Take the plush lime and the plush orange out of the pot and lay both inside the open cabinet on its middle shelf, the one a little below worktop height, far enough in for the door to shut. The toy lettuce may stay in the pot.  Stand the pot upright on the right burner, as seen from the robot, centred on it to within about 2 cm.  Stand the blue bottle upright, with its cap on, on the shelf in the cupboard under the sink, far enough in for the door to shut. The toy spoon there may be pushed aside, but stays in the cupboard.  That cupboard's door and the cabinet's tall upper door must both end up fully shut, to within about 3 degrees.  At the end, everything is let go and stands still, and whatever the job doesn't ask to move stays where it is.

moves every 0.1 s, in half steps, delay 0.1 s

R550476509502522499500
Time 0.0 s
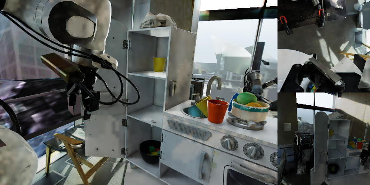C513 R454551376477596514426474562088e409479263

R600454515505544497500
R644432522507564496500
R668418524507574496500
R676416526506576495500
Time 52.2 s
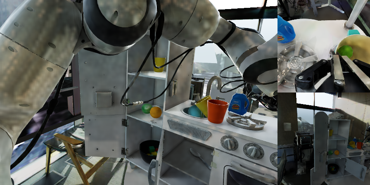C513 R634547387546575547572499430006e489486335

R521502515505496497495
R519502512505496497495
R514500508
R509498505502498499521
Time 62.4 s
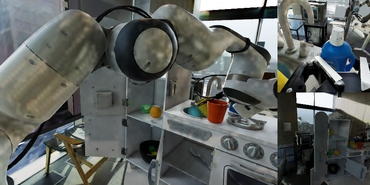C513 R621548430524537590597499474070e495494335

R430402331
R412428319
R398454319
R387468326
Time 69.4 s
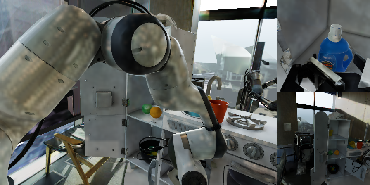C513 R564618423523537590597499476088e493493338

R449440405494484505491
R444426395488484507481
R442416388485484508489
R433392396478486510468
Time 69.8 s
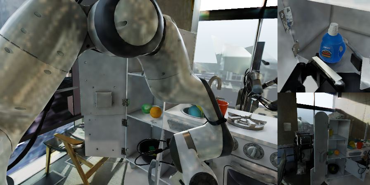C513 R561611409517543589598498483067e487484332

R429376403472488510478
R424354425464492510460
R421338443457496510462
R397348467460500509460
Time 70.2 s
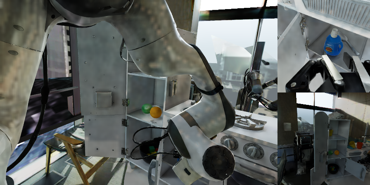C513 R555594398510557582599500488036e470471325

R372366482463502506464
R341418500475502505475
R322464509482500503485
R328514509484502504495
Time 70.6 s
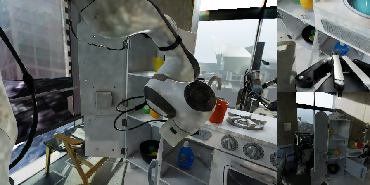C513 R537576401509567574599500488000e448462318

R345546508482506503500
R398582499475514505500
R446608492469520505500
R482584490475516505500
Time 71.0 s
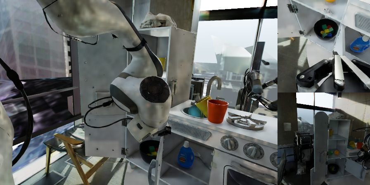C513 R518585402511574566599500484000e440460317

R500556494484510504500
R508530500491506502500
R513510504
R512502510
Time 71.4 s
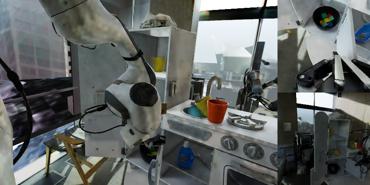C513 R517592400512578561598501480000e442461320

R509500511
R508502509
R505504506
R504504501
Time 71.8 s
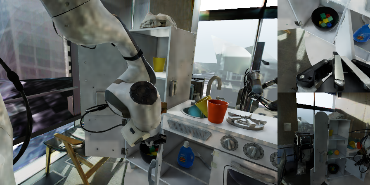C513 R518592402513579560598500479000e443461320

R502502499
R503500497
R503498497
hold
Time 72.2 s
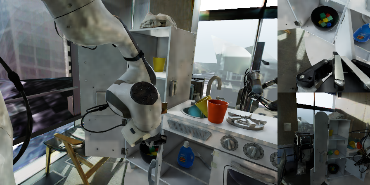C513 R518592402513579560598500479000e444461321

hold
hold
hold
R532500491502500501500
R566500482504504501500
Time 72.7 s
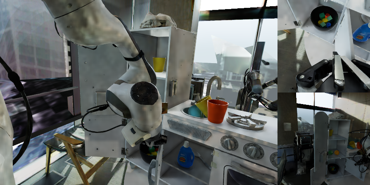C513 R519592401514579560598500478000e445461321

R598502481508508500500
R613508484513512500500
R620512497513514498500
R621516507514514496500
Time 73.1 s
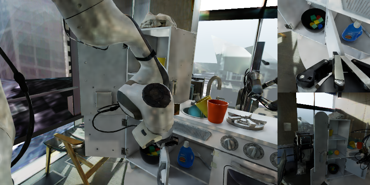C513 R533591398519576562596500470000e450463323

R619516528514514494500
R617516542516514494500
R604516550514512494500
R591516550512510493500
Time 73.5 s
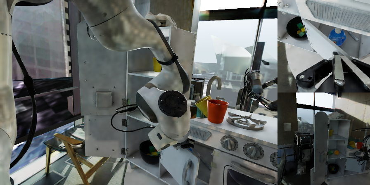C513 R549592402526572565592501461000e460466327

R574514547508506494500
R563512542506504493500
R544510526502502494500
R527508514
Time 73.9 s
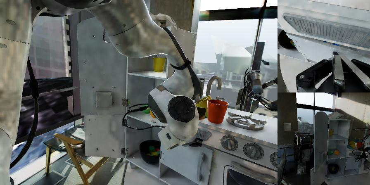C513 R558593408529568567591503458000e467470330

R515508505
R511502503
R511500503498498493500
R511500503498498493500
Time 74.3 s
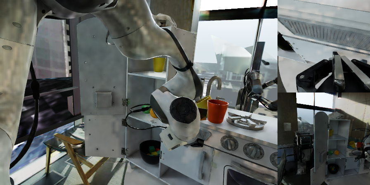C513 R558594408529569567591502458000e468471331

R511500503
R511500505
R509500505
R509500505
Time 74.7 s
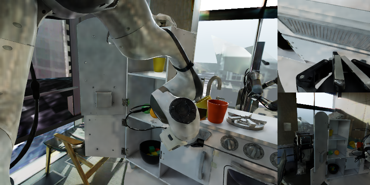C513 R558594408530569566591501458000e468470331

R484468470499498496500
R459436435497494495500
R431400437490476484500
R399372447484460476500
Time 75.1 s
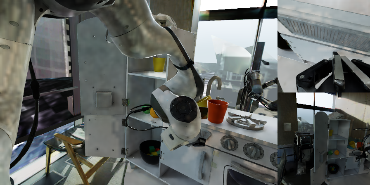C513 R559589405531569566592496461000e463468328

R377360471481448471500
R366362489478442468500
R361374496476438468500
R363386498474438469500
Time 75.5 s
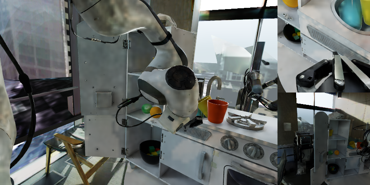C513 R549568405527570566596474489000e447462320

R368394496474440469500
R371400492471440470500
R375404492472440469500
R378406490472442469500
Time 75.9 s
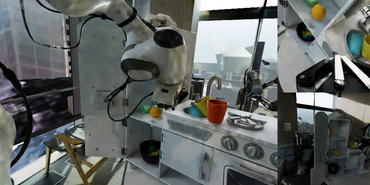C513 R535548410521573565587455523000e430460311

R382408490471442466500
R386412491471444464500
R391410494472442462500
R396408500472440460500e423524452
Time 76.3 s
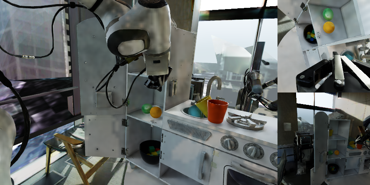C513 R521531414517576563565444551000e417462304

R400408507473440458500e440522455
R402410514475440457500
R402410519477438458500
R404412521477438458500
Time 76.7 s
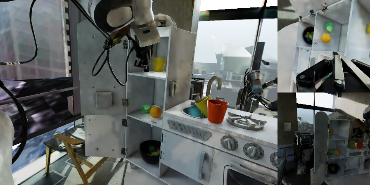C513 R507512420517577562532437570000e409464299

R407412524477438458500
R408412529478440456500
R409412533480440456500
R410414536480440454500
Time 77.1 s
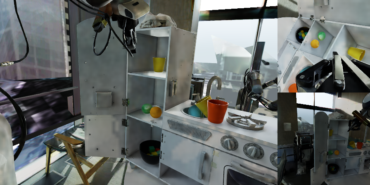C513 R493494428516576563494437578000e408465295

R414414537480440454500
R418414538480440454500
R420414543478440454500
R424414546478440454500
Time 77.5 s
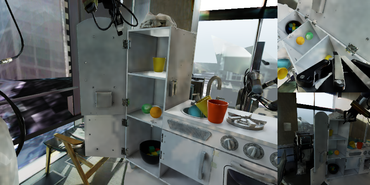C513 R478477435515575565456446572000e410465295

R426414551478440454500
R428412553478440454500
R429412556481440452500
R430410558481440452500
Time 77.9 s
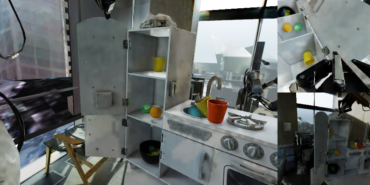C513 R464460443513574566425464555000e415463299

R439426565481446459500
R447440572482454463500
R464468585483466472500
R476488595485476481500
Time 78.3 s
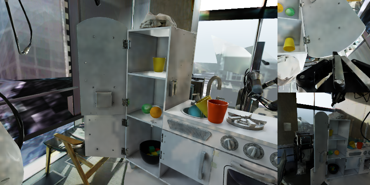C513 R453447454511573567408482535000e423461309

R488510601487486488500
R495522605488494492500
R498528604489500497500
R494528605489502501500
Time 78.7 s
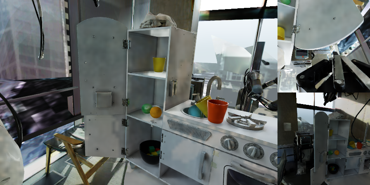C513 R450447469511574566405489529000e432461324

R492526602491504502500
R492524602493504504500
R497520572494504505500
R502514540494504505500
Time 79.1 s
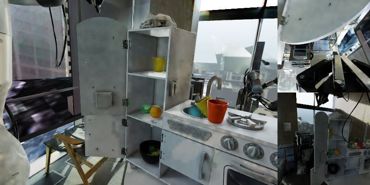C513 R447450484510575565405489528000e440465338

R509510513493506502500
R508504494494506500500
R502502486492506498500
R500506485493506496500
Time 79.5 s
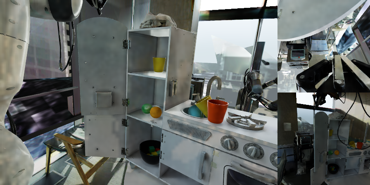C513 R448450487509575565405487528000e442468345

R499508489495506496500
R501508496
R504508499
R504506499
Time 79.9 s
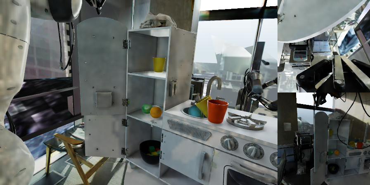C513 R448451486511577563405489530000e442468345

R502504501
hold
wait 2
R501542496
R502586492
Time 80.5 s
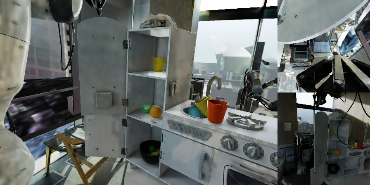C513 R448452486511577563405489530000e442468344

R505592468498500499500
R512582439494502498500
R520550406491504495500
R525522389491506495500
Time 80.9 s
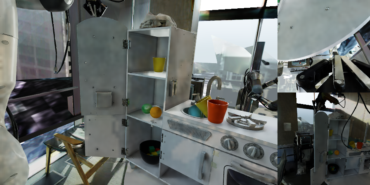C513 R447463484508579561406486530000e439465336

R532508372487510496500
R537510357477514499500
R549512352470516501500
R559514353467516505500
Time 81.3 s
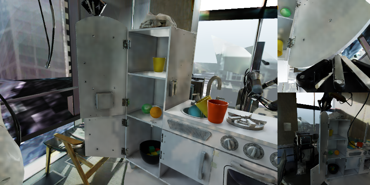C513 R450463467512584552408490538000e433461326

R574512366474514505500
R583512379477512506500
R594510395486512506500
R602510405491512503500
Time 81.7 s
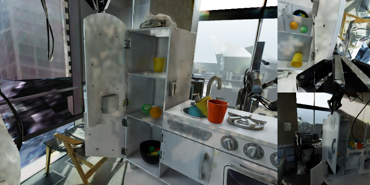C513 R462463449515591540412493548000e431461320

R610510420497512503500
R615510430498512501500
R621510447499512502500
R624510462499512502500
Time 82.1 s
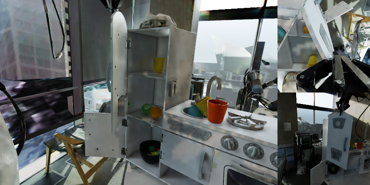C513 R480463440518591536417494556000e432460318

R625508486501512502500
R627506507501510502500
R620500530502508501500
R616496543502508499500
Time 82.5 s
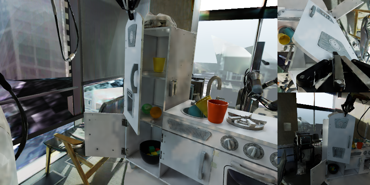C513 R497465437520592534422494563000e437461321

R594494547504506499500
R575490548504506499500
R558488545506504500500
R544486542506504500500
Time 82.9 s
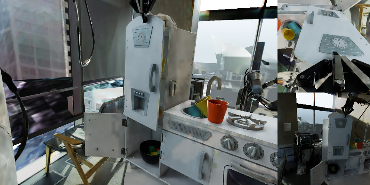C513 R510466443522591534424495565000e445463328

R526486531
R515488521
R507490512
R503490509
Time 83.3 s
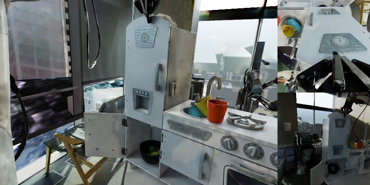C513 R513466446522591534425494566000e449464331

R503490509
R503492509
R505494510
R506496508
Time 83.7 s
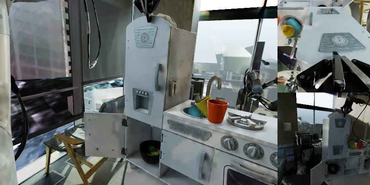C513 R513465446522591535425493566000e449464332

R506496508
R506496508
R506496508
R506496508
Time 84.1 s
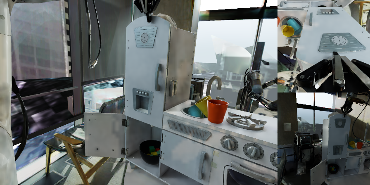C513 R513465446522591534425493566000e449464332

R506496508
R482496482
R461496455
R433498423502500499540
R413502392502500499540
R404508367501500498540
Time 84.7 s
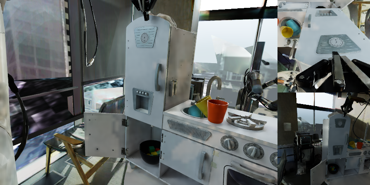C513 R506463442521591536425492565012e443463327

R404516354501500498540
R433524384501500498540
R462532418501500498540
R488536450501500498540
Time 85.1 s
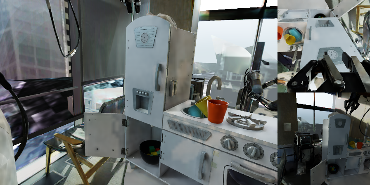C513 R494460427522591535425493566050e431460315

R502538471500498500538
R508532481502496501528
R507526483502496501519
R503522482502498501509
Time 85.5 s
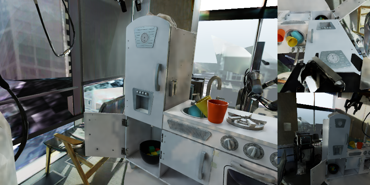C513 R494462426523590536425493566088e427460312

R496522484
R495524490
R495522496
R500516500
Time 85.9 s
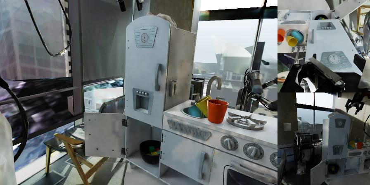C513 R494464423523590536425492566088e424460310

R503508503
R503500505
R503496505
R501494504
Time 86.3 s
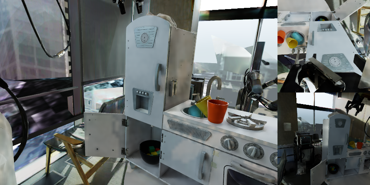C513 R494465423523591536425493566088e423460309

R501494504
R501494504
R501494504
R501494504
R501496504
R501496504
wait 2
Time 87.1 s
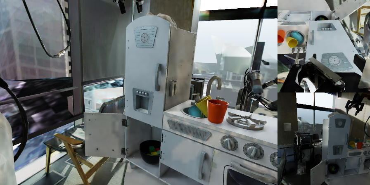C513 R494464424523590536425492566088e424460309

hold
hold
R496502499
R495502496
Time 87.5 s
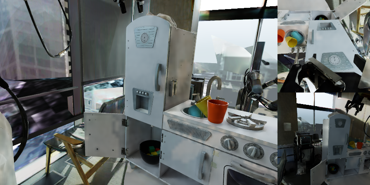C513 R494464424522590536425492565088e424460310

R495502496
R497502497
R497502497
R499502498
R499500498
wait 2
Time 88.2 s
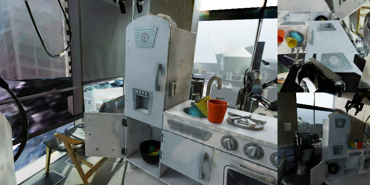C513 R494465424522591536425492565088e424460310

hold
hold
hold
hold
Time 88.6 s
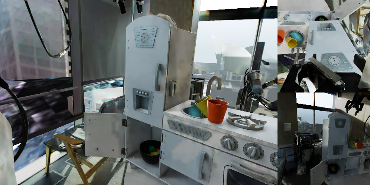C513 R494464424522591536425492565088e424460310

hold
hold
hold
hold
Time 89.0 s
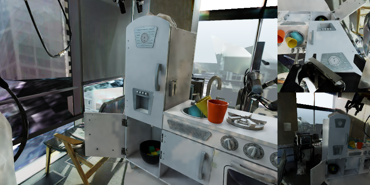C513 R494464424522591536425492565088e424460310

hold
hold
hold
hold
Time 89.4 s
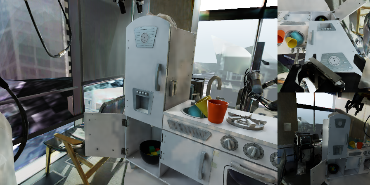C513 R494464424522591536425492565088e424460310

done
